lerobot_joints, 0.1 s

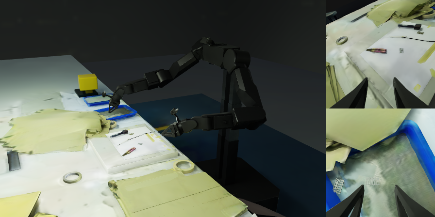R joints -49 23 34 -39 -41 -13 51, 639 -377 56, 47 -12 -87, -22 -98 2, 49. L joints 10 -46 -12 87 33 -30 -18, 485 314 149, 77 -48 -42, -60 -78 -20, 40. Camera 1006 1677 819, -33 -88 -34, -94 35 0
{"right_j1.pos": -48.8, "right_j2.pos": 23.4, "right_j3.pos": 34.0, "right_j4.pos": -39.2, "right_j5.pos": -41.4, "right_j6.pos": -13.0, "right_j7.pos": 51.1, "right_grip.pos": 49, "left_j1.pos": 10.5, "left_j2.pos": -45.9, "left_j3.pos": -12.1, "left_j4.pos": 87.0, "left_j5.pos": 33.3, "left_j6.pos": -30.2, "left_j7.pos": -18.3, "left_grip.pos": 40}

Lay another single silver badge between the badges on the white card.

{"right_j1.pos": -48.9, "right_j2.pos": 22.6, "right_j3.pos": 34.0, "right_j4.pos": -39.6, "right_j5.pos": -41.6, "right_j6.pos": -13.0, "right_j7.pos": 51.0, "right_grip.pos": 49, "left_j1.pos": 10.5, "left_j2.pos": -45.9, "left_j3.pos": -12.1, "left_j4.pos": 87.0, "left_j5.pos": 33.3, "left_j6.pos": -30.2, "left_j7.pos": -18.3, "left_grip.pos": 41}
